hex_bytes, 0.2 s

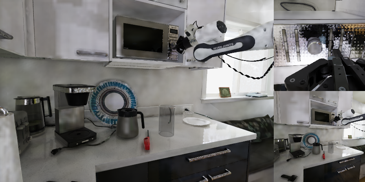R 275 -238 994, -43 11 90, 3 99 -10, 0. Camera 376, 0 8 100, 100 -1 0

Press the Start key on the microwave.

89B820824800800800FF1
